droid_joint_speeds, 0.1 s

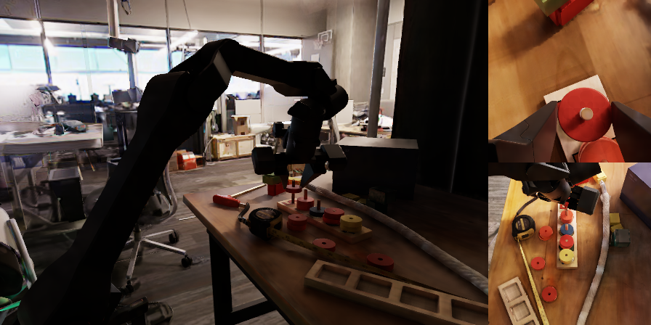R joints 11 127 118 -63 -23 -49, 477 166 57, 21 44 -87, 90 -44 -1, 34. Camera 26 -325 249, 54 82 -21, 83 -55 -2

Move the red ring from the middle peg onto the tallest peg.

[0.00, -0.01, -0.17, 0.15, 0.01, 0.01, 0.64]
